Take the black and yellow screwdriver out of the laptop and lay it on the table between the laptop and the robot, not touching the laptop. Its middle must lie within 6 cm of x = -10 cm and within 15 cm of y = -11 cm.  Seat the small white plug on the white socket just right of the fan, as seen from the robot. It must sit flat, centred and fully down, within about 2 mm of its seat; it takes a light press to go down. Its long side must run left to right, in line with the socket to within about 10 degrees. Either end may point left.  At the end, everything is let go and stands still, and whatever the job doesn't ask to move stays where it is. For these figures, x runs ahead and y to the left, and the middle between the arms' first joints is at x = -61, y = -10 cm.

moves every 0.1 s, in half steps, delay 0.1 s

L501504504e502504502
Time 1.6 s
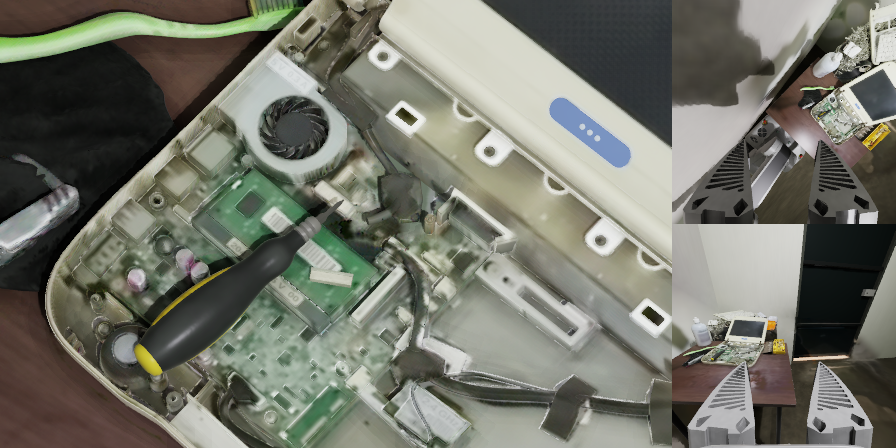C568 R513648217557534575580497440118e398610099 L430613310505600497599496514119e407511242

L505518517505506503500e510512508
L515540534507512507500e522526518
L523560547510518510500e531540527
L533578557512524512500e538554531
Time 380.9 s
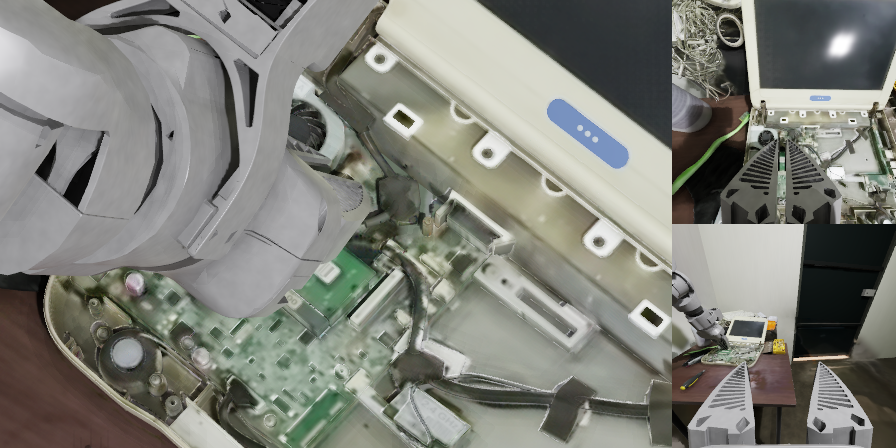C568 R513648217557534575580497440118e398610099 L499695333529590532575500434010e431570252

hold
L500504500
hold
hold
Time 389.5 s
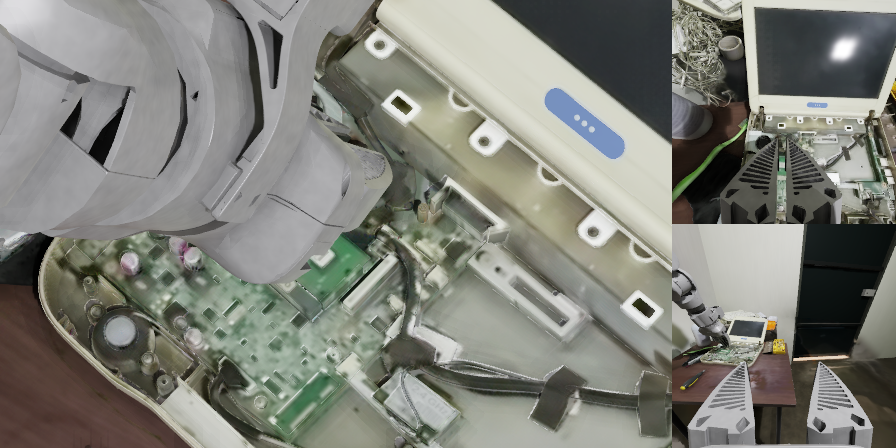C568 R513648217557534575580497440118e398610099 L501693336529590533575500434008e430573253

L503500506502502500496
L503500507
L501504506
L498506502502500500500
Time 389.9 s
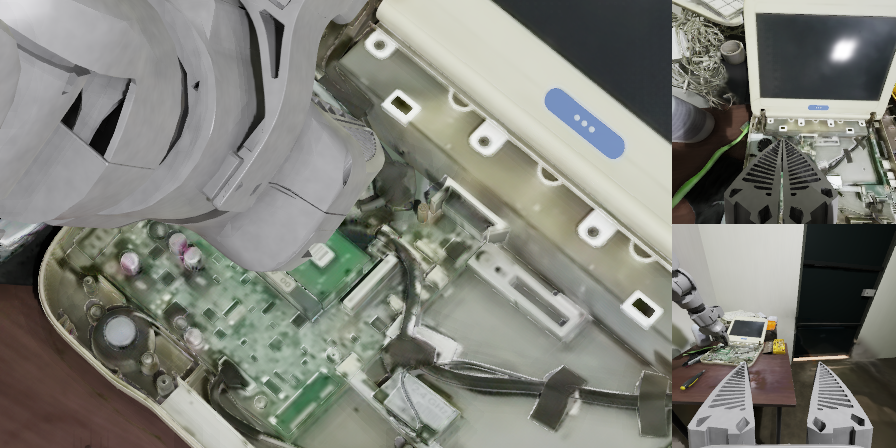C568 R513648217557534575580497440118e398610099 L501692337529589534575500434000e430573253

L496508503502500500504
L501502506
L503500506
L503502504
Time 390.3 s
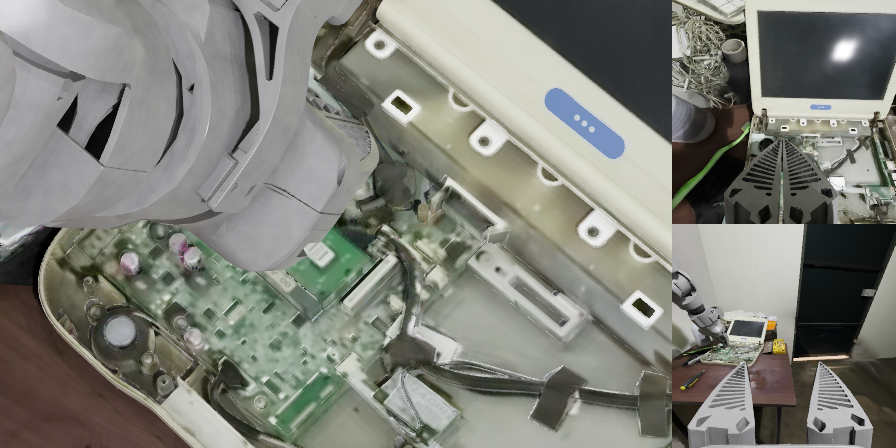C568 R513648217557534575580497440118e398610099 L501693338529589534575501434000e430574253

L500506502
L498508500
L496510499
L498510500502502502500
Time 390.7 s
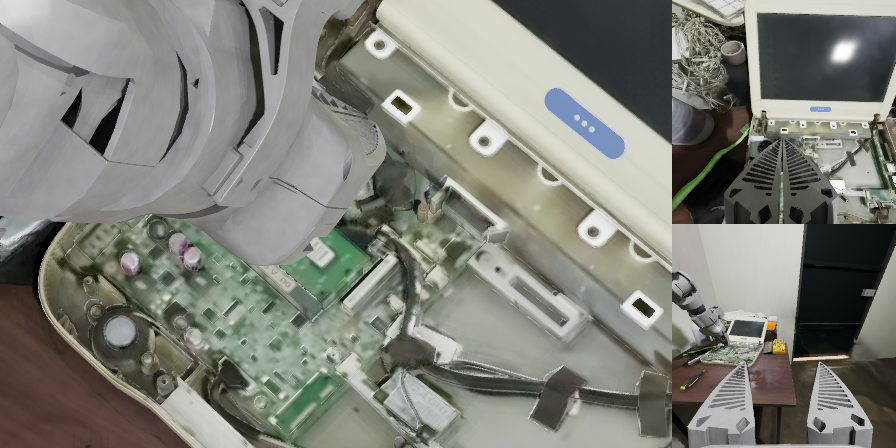C568 R513648217557534575580497440118e398610099 L502693338530589534575500434000e430575253

L498508500
L500506500
L500506502
L500504502
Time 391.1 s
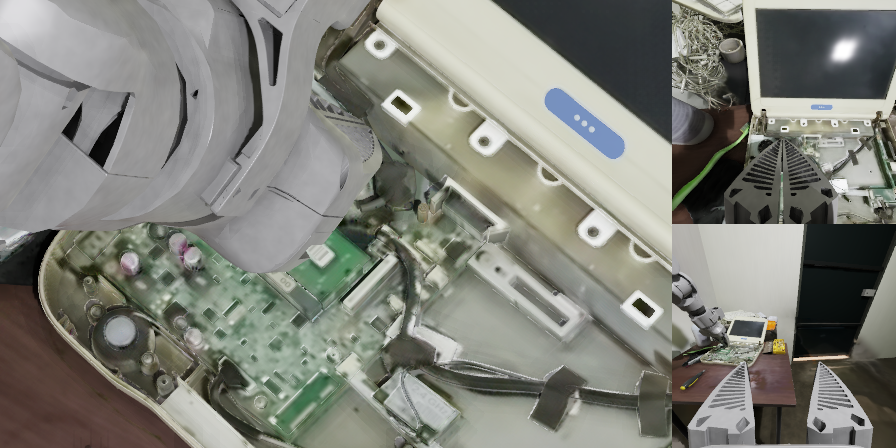C568 R513648217557534575580497440118e398610099 L501694338530589535574501433000e430575253

hold
hold
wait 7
L500502498
hold
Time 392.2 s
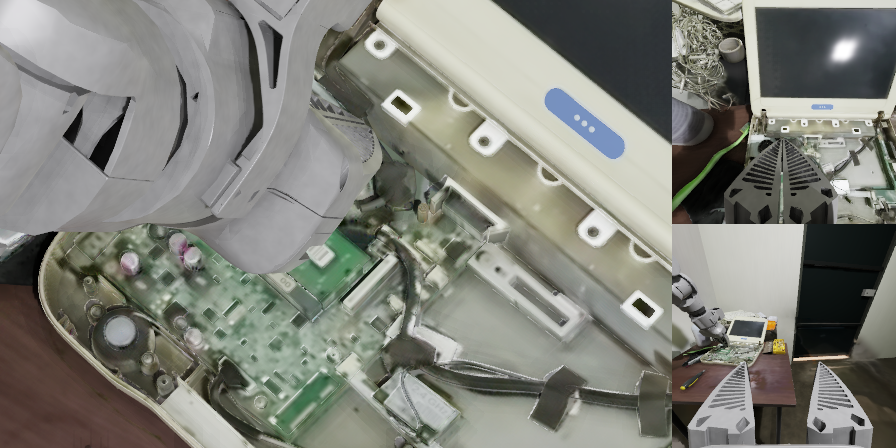C568 R513648217557534575580497440118e398610099 L501695339529589535574502433000e430576253

hold
L502500498
L502502498
hold
L502502498
hold
L500502498
L497502496
hold
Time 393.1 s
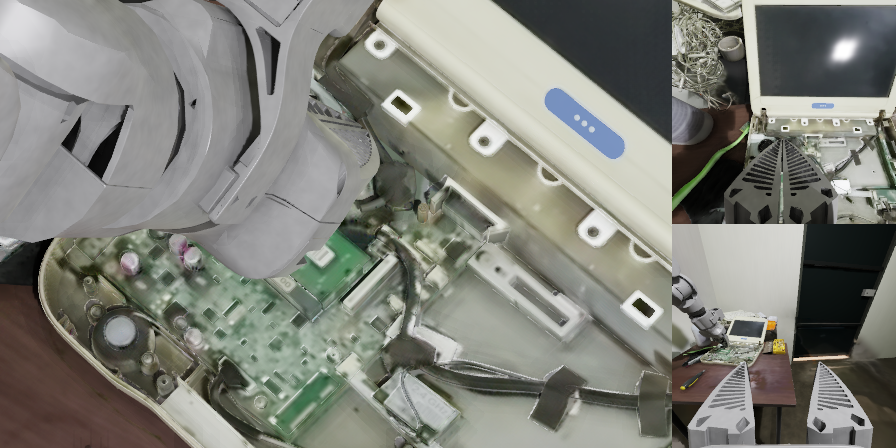C568 R513648217557534575580497440118e398610099 L501696338529589535574502433000e430576253

hold
hold
L500498498498500500500
hold
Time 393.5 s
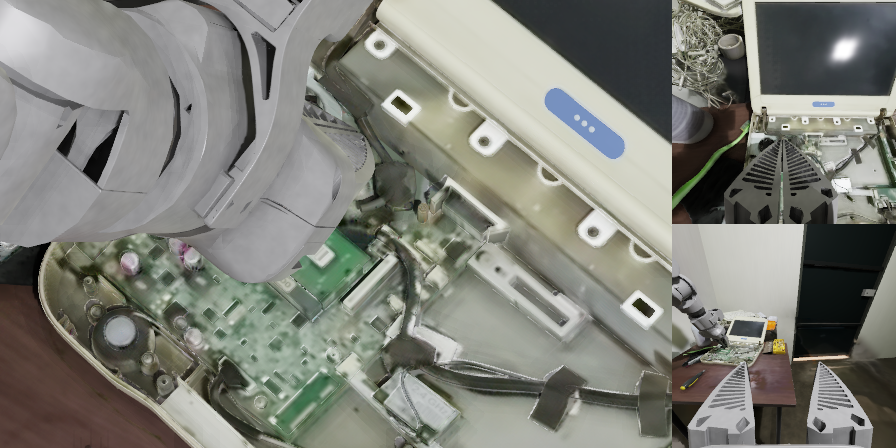C568 R513648217557534575580497440118e398610099 L501695338529589535574502433000e430575253

L497502496
L497504496
L497504496
L498502498
hold
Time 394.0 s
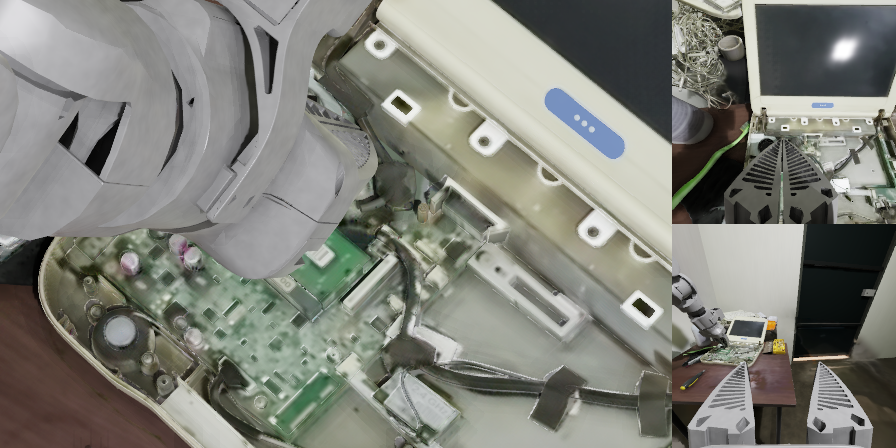C568 R513648217557534575580497440118e398610099 L501695338529589535574502433000e430575253

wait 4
L500502500
hold
L498502498
hold
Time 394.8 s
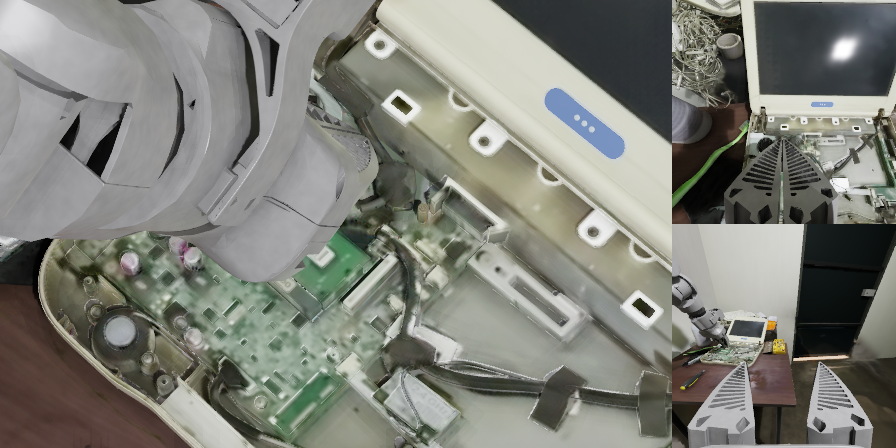C568 R513648217557534575580497440118e398610099 L501696338529589534574501433000e430576253

hold
hold
L502498500
hold
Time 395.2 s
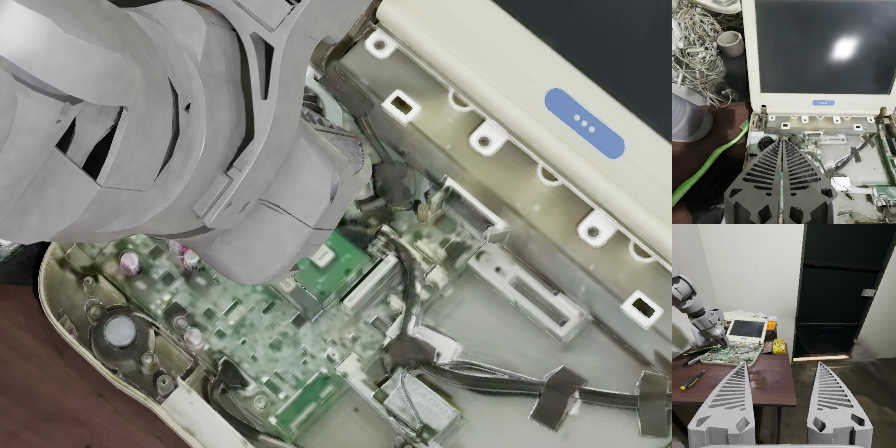C568 R513648217557534575580497440118e398610099 L500696338529589534574502433000e430576253

hold
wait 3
L500498500
L502496502
L502496502
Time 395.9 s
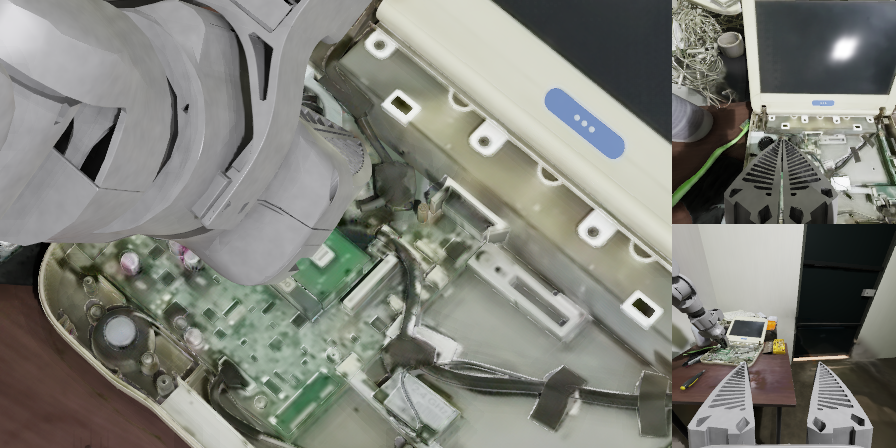C568 R513648217557534575580497440118e398610099 L500696338529589535574502433000e430575253

hold
L496500501
L498498500
L498496502
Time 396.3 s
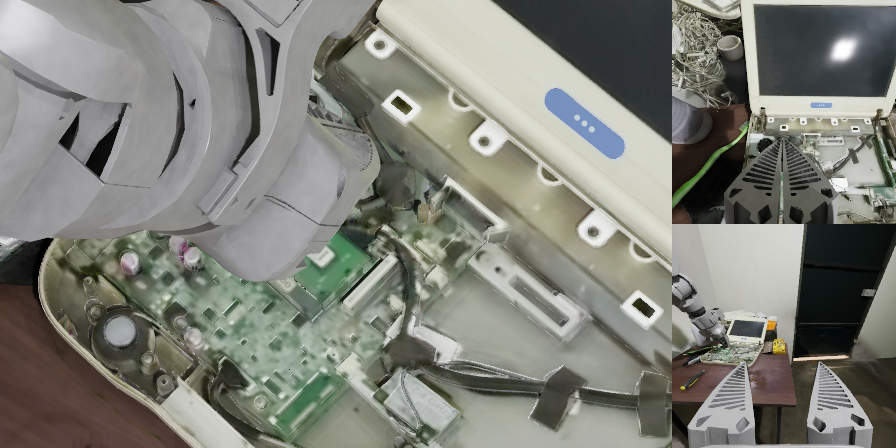C568 R513648217557534575580497440118e398610099 L501695338530589535574501433000e430575253

L498494502
L498494500
L500492500500498498500
L498494498
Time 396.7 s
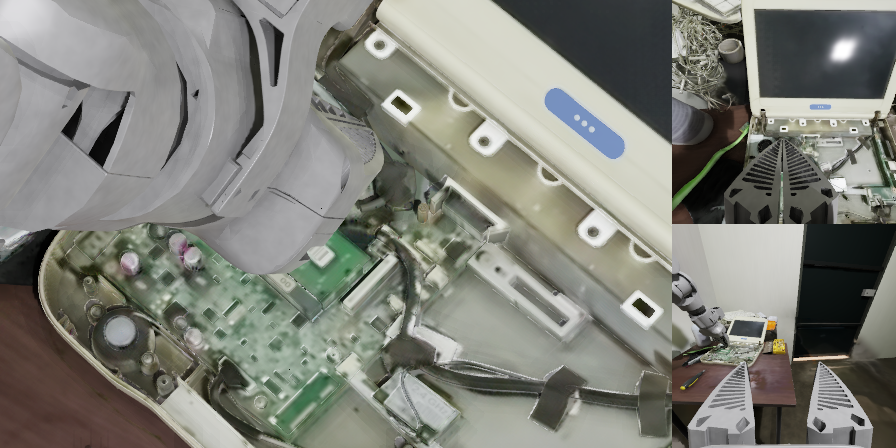C568 R513648217557534575580497440118e398610099 L501694338529589534574501433000e430574253

L500494500
L502494498
L502494500
L502494502500498500500
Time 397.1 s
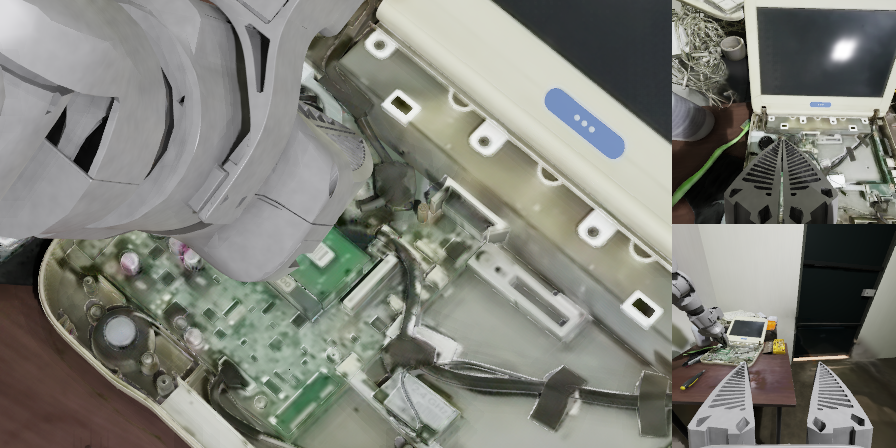C568 R513648217557534575580497440118e398610099 L500694337530589534575501434000e430572252

L500494500
L497498496
hold
L500496500
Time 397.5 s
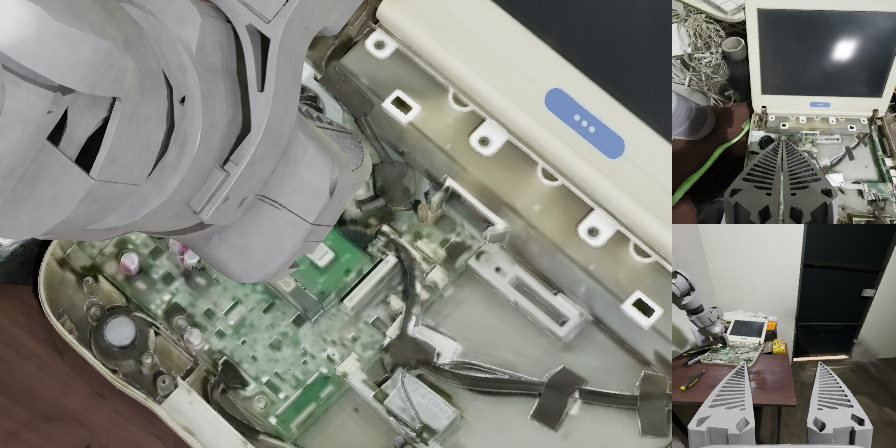C568 R513648217557534575580497440118e398610099 L500693336529589534575501434000e430572252

L500494500498500500500
L500494500
hold
L496502501
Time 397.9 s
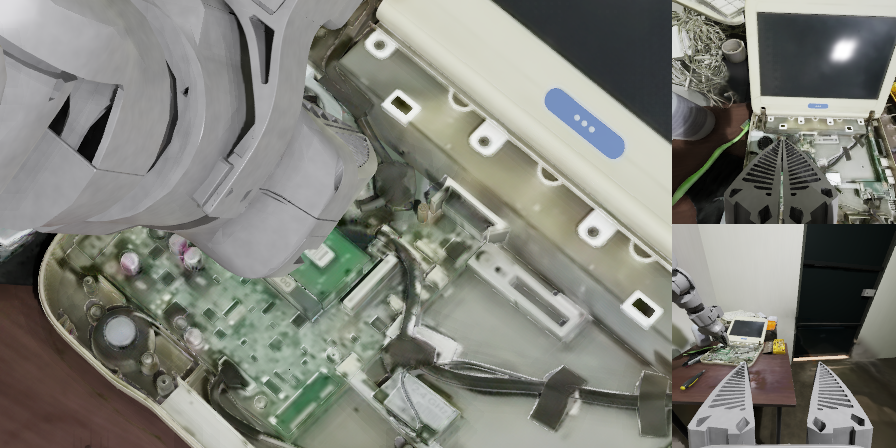C568 R513648217557534575580497440118e398610099 L500692336529590533575500434000e430571253

hold
hold
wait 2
L498500500500498500532
L498500500500498500532
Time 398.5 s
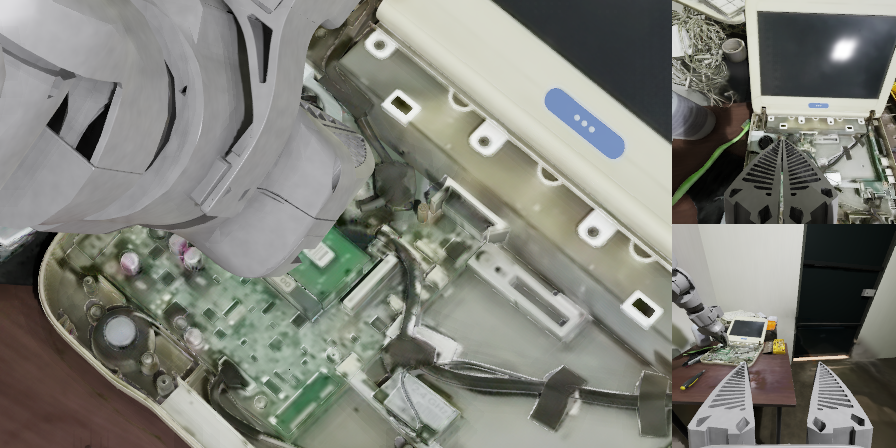C568 R513648217557534575580497440118e398610099 L500692336529590533575500434006e430571253

L500500500500500500520
hold
hold
hold
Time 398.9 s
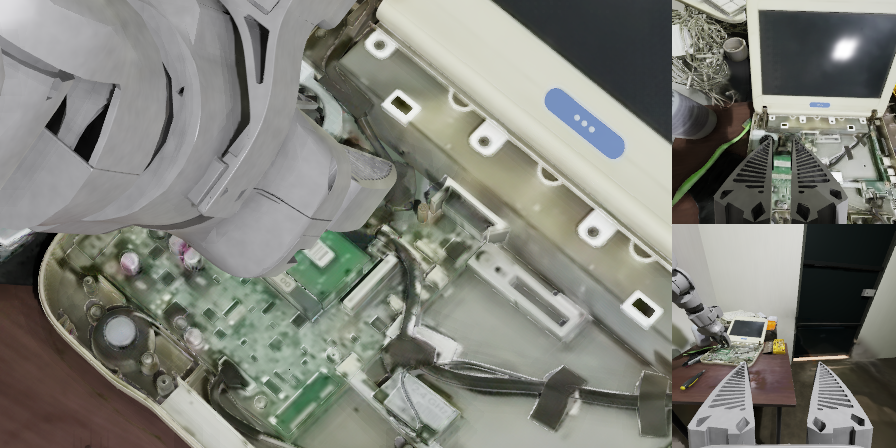C568 R513648217557534575580497440118e398610099 L500692336529590534575501434032e430571253

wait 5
L497490494498500500516
L494478491494500503516
L492474489495500505508
L488478488495500505500
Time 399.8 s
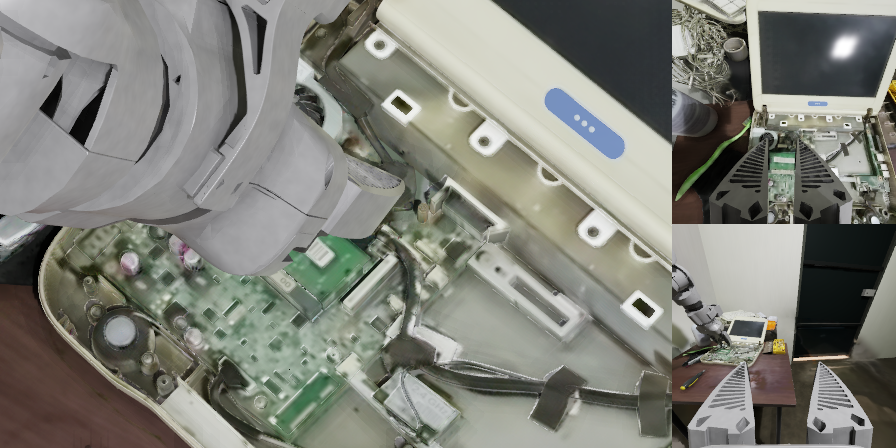C568 R513648217557534575580497440118e398610099 L499690335528591531575500434047e430570253

L485486485493500505500
L483490485493498505500e500498498
L484490489495500505500
L487490486497502505500
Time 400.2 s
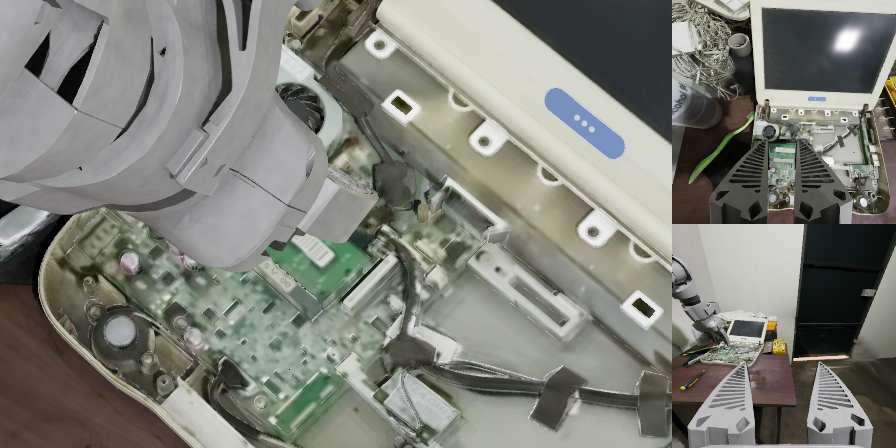C568 R513648217557534575580497440118e398610099 L496688332524593527576499435047e430568253

L488490490497500505500
L491494494
L491496494496500503500
L488494492
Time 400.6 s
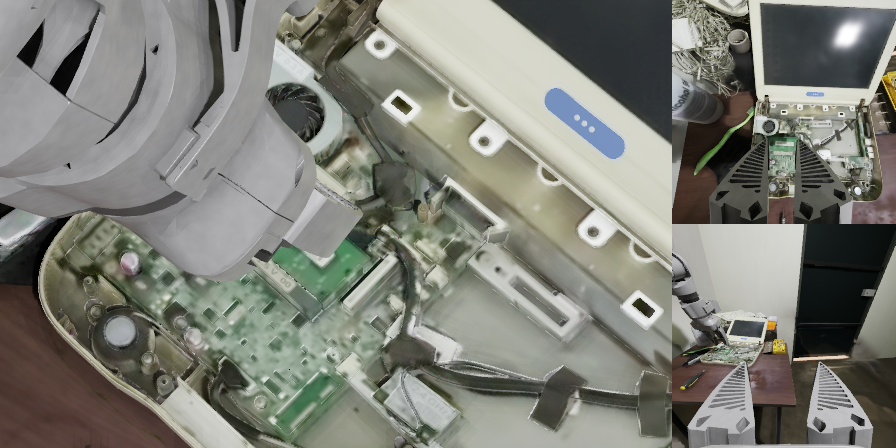C568 R513648217557534575580497440118e398610099 L494686330522594525575500434047e430567253

L488494492496500503500
L491494494e500504500
L491496496499500504500
L491496496e500506502
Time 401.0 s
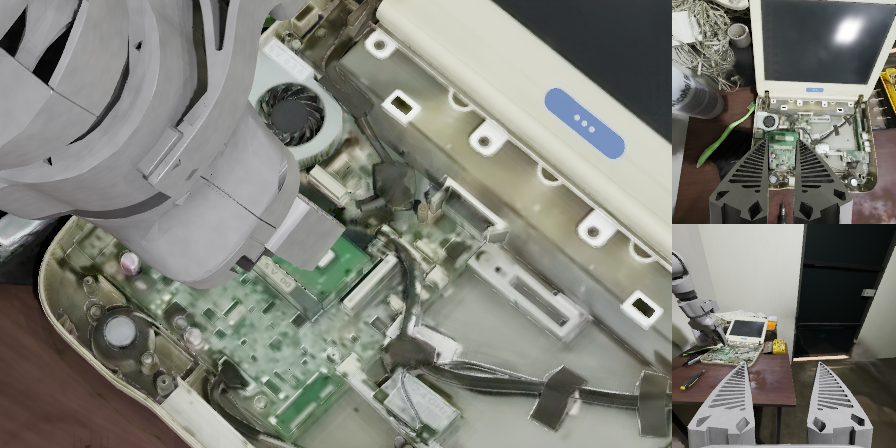C568 R513648217557534575580497440118e398610099 L493685328521595523575499434047e430566253

L493498495498500502500
L493498495
L493496497498500502500
L493496497e499506504
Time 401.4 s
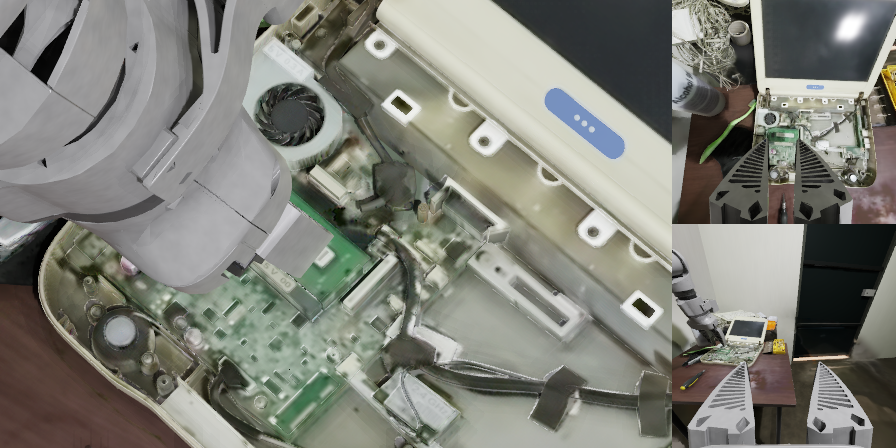C568 R513648217557534575580497440118e398610099 L492685327520596522575500434047e430565253

L494498499498500502500
L493500497
L491500498
L491500498498500502500
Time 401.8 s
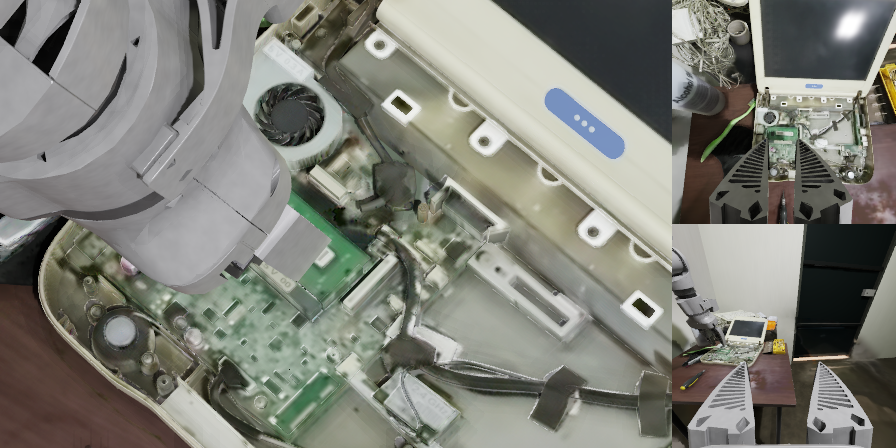C568 R513648217557534575580497440118e398610099 L491684326519596521575500434047e430565253

L498496500e499506504
L492500500498500502500
L491502496
L493500497
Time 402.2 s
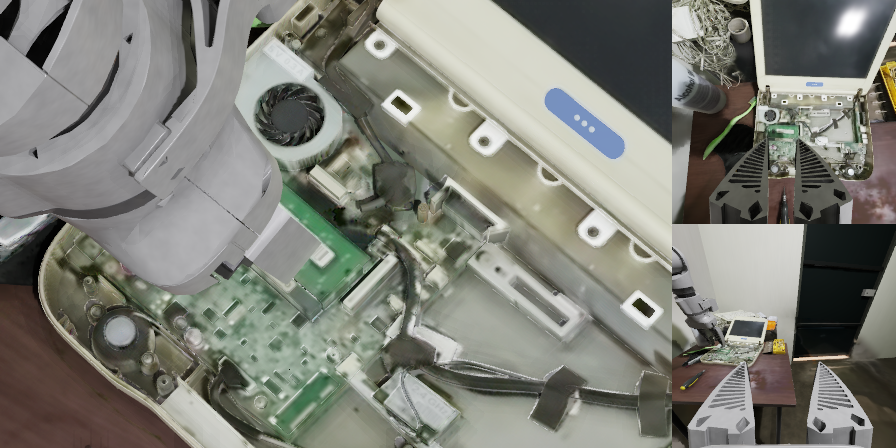C568 R513648217557534575580497440118e398610099 L490684326518596520575500434047e430565253

L493500497498498502500
L494498499
L494500499
L496502499
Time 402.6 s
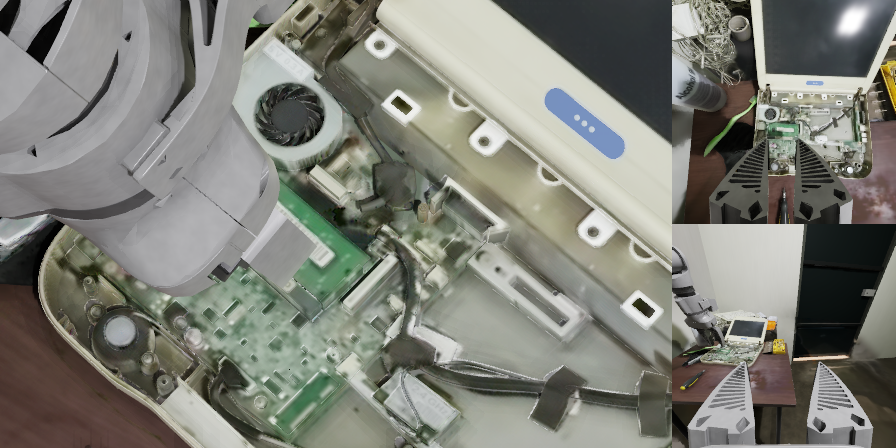C568 R513648217557534575580497440118e398610099 L490684325517597519575500434047e430565253

hold
hold
hold
hold
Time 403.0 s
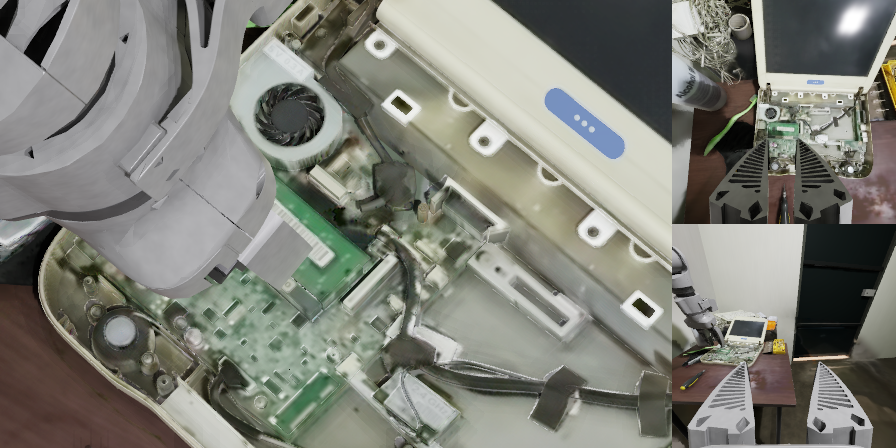C568 R513648217557534575580497440118e398610099 L489684325517597519575500434047e430565253

hold
hold
hold
hold
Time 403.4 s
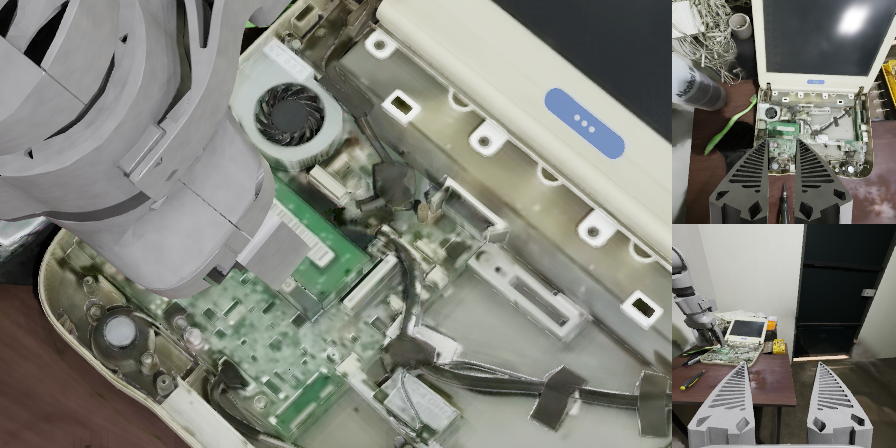C568 R513648217557534575580497440118e398610099 L489684325517597519576500435047e430565253

hold
hold
hold
hold
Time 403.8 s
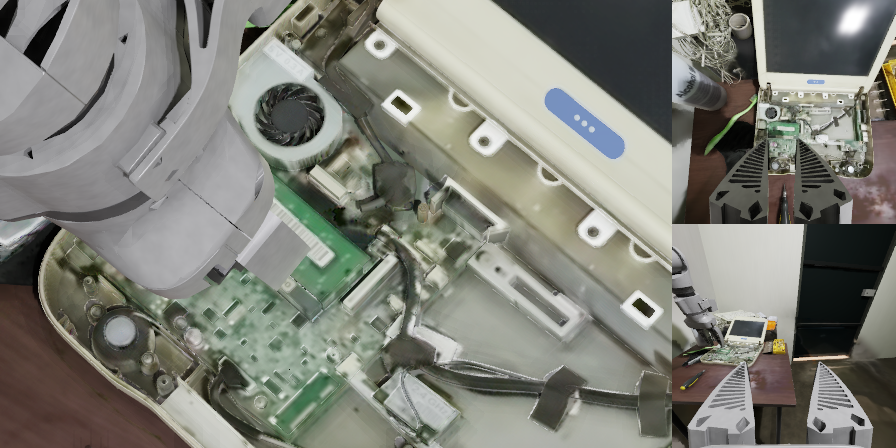C568 R513648217557534575580497440118e398610099 L489684325517597519576500435047e430565253

done
